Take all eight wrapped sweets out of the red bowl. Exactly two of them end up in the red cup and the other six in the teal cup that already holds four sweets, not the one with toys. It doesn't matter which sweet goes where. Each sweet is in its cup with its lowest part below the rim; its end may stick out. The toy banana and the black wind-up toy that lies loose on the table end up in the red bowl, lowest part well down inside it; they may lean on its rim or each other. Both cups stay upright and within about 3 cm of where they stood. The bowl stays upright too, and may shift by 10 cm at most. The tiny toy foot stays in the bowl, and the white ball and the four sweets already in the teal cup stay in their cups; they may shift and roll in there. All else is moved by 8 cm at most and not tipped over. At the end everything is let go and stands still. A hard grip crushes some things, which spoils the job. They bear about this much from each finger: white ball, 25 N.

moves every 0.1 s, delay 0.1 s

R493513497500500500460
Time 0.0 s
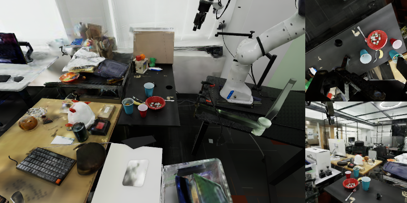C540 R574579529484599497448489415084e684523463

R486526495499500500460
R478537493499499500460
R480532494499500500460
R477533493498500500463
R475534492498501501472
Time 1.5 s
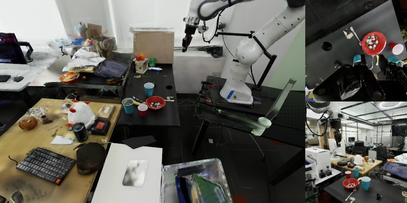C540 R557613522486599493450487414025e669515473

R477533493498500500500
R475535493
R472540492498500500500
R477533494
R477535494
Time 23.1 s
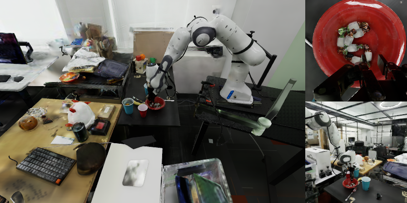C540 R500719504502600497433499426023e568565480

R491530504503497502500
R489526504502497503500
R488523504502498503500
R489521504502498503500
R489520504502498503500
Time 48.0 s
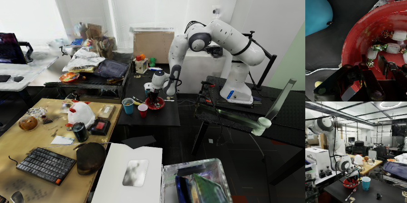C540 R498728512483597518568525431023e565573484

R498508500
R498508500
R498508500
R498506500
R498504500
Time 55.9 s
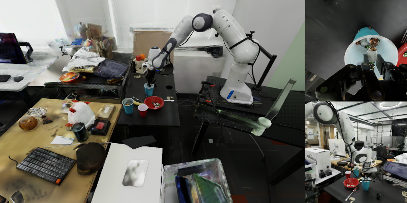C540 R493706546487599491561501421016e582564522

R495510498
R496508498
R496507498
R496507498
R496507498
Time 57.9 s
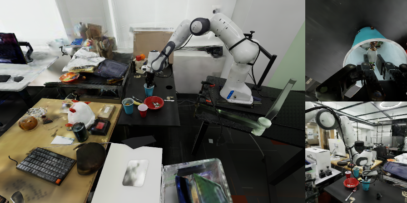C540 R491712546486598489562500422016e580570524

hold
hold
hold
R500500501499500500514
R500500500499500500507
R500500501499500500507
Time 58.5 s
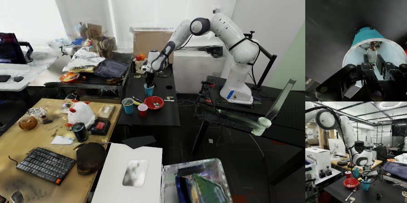C540 R491712545487598489562499422020e580569524

hold
R500482500500503500500
R500465500500505499500
R502457496501513498500
R506453493502519497500
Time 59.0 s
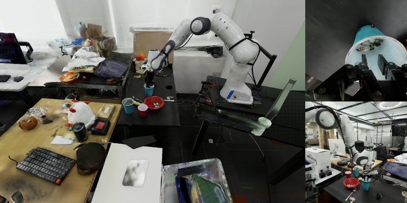C540 R490708546486598488560499420023e581568523

R513460484502524496500
R519468477503527495500
R522476473503528495500
R523481472504529495500
R523486472504529496500
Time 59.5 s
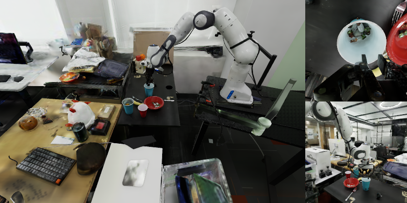C540 R491697539488599492534496406023e581557515

R523488473504529497500
R522491474504529497500
R522492475504529497500
R521493475503529498500
R520494475503529498500
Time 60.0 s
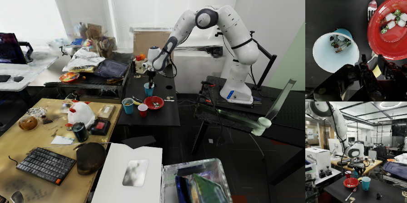C540 R496697527492600496502497400023e579551503

R520497476503530498500
R519499477503530498500
R518503478503530498500
R517506479502529499500
R515511483502529499500
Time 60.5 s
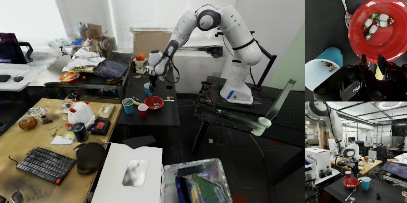C540 R500699517496600498472497404023e577550494

R514516487502529499500
R510513495503522500500
R507515499503520500500
R505516501503519500500
R504516502502519500500
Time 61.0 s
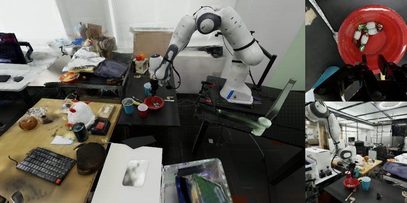C540 R504705511499600498447498415023e574552488

R501512504503515500500
R498511505503513501500
R497509506503512501500
R497510506503512501500
R497510506503512501500
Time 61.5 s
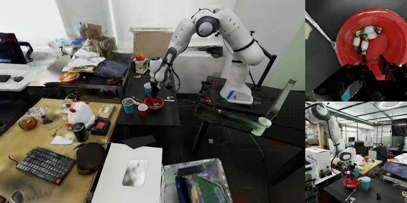C540 R505709510500600497435498424023e573555487

R498510506503512501500
R498510505503511501500
R497508506503509501500
R497505506504507501500
R497502507504505501500
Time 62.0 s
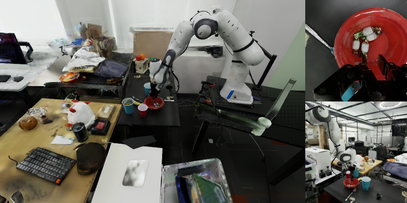C540 R505713510501600497429498430023e571557486

R497500507504504501500
R498499506503504501500
R498499506503504501500
R499500505503503501500
R499500504
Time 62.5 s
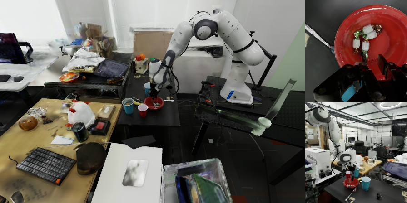C540 R504713511500600498426499432023e571558486

hold
hold
hold
hold
hold
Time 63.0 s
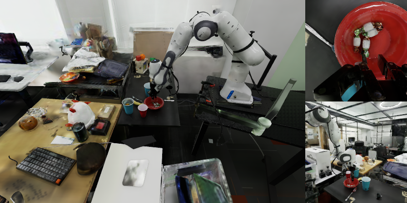C540 R504713511500600500425500433023e570559484

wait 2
R504514496500501500500
R507526493500503500500
R508531491500503500500
R506534491499503500500
R502530493499503501500
R497525496499503501500
R494521497498503501500
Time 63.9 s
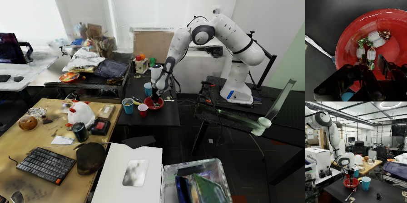C540 R508724510501600502424501435023e568565484

R493517497498502501500
R493515497498502501500
R494513497498502502500
R494513497498502502500
R495513497498502501500
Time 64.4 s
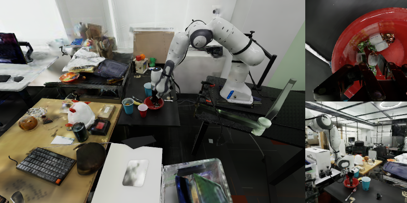C540 R508728509500600502423502436023e566569484

R495511497498502501500
R495509497498502501500
R496509497
R496508497
R496508497
R496508497
R496509497
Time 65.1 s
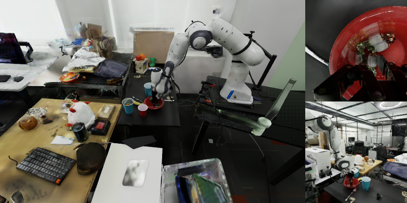C540 R507729509500600502423501437023e566571484

R497508498498501500477
R498508498498500500476
R500508498498500500480
R500507499498500500485
R500507499498500500485
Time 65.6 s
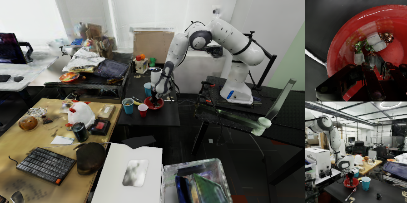C540 R507730509499600501422500437015e566571485

R500507499499500500485
R500507498
R500507498
R500507498
R500507498
R499502498
R498497498
R496498496
R493498494
R493498494
R494499494
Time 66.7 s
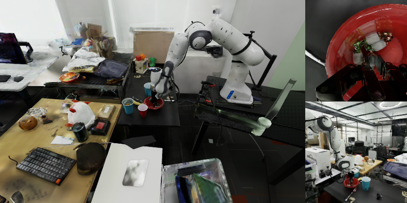C540 R506730509499600501422500437015e566571485

R497499495
R498499495
R499499496
R499499496499500499514
R500499496499500499509
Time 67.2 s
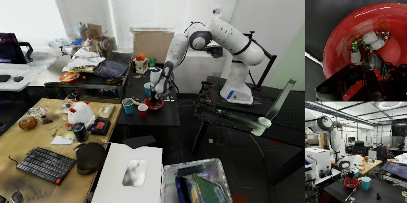C540 R505730509498600501422499437015e566572485

R500502498499500499509
R499504500
R498506502
R499504503
R499502503
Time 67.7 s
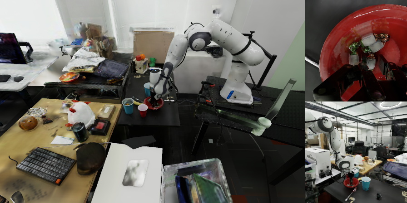C540 R504731507499600500422499437024e565573484

R499500503
R500500503
R501500503
R501500503
R501500503500500500476
R501500503500500500476
R502501503500500499479
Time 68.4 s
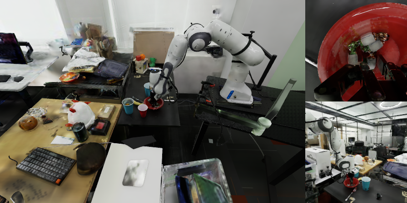C540 R504731508499600500422499437019e565573485

R502501502500500499484
R502501502500500499484
R502501502500500500484
R502501501
R502501501
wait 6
R501493500
R501485500
R501466500500499499490
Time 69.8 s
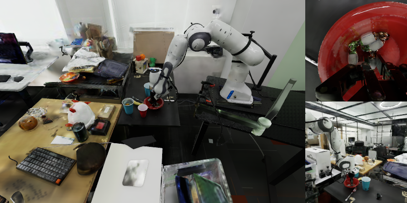C540 R504731508499600500422499437016e566573485

R501448499499499499490
R502427497498499498490
R503412494497499497490
R506427492497498497490
R508427497497498497490
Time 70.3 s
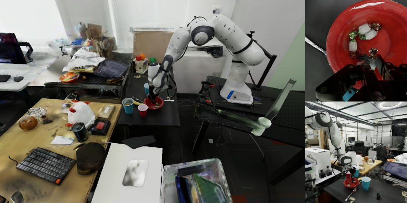C540 R501714510501600497421499439016e569562485

R509428503498498497490
R504432522498497496490
R498435537497497496490
R494451544497497497490
R491467547497497498490
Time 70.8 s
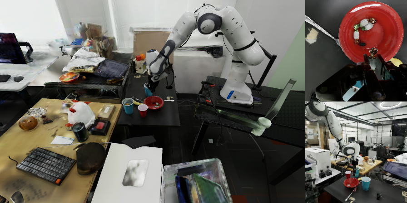C540 R501696517504600493421499439016e575550487

R489480547498497498490
R491489531499497498490
R487497530499496498490
R484503531499496498490
R482507538499496498490
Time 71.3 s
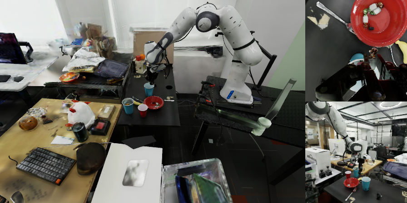C540 R499689532506599489420499440016e577551495

R482518539499496498490
R483528536499496498490
R484533529499496498490
R485526518499496499490
R486524509499497499490
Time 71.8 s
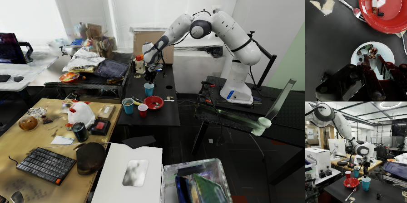C540 R496699546509599487420500440016e572563503

R487519503500497500490
R488516500500497500490
R489513499500497500490
R490510499
R491507500
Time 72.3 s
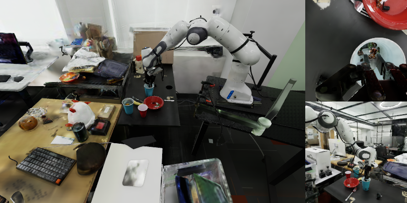C540 R495708546511598486421500439016e570572505

R492505500
R492504500
R492504500
R491504500
R491501500
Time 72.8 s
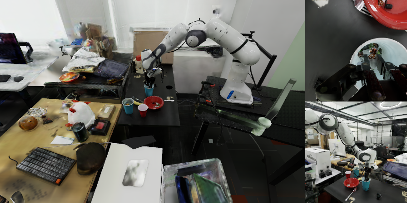C540 R495712547511598486421500439016e569575506

R491498500
R491496500
R491495499
R492495499
R494495500
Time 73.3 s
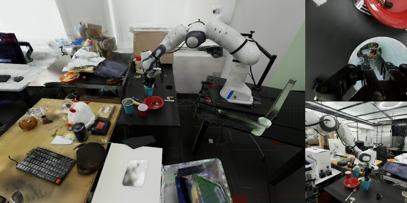C540 R494712546511598486421500439016e569576506

R497496501
R499498501
hold
hold
hold
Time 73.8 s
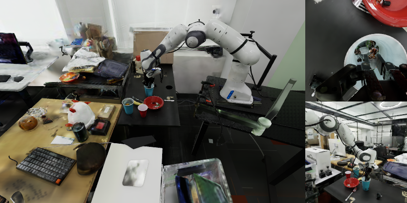C540 R493712547510599486422500438016e569576506

hold
R501499499500500500514
R501499500500500500507
R501499500500500500507
hold
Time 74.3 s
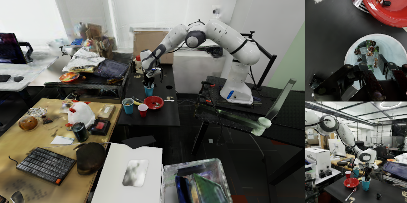C540 R493712547510599486422500438023e569576506

R501478499
R501457499502500499500
R509444486505500498500
R520439471507500497500
R530453457509501495500
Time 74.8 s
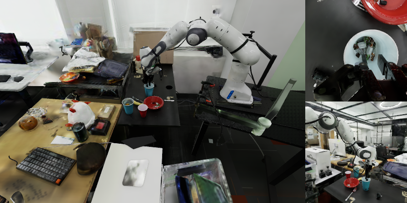C540 R491703547510599489423500436023e570571504

R536468449509502495500
R536482452510503496500
R537493456510503497500
R536499460510503498500
R534502464509503499500
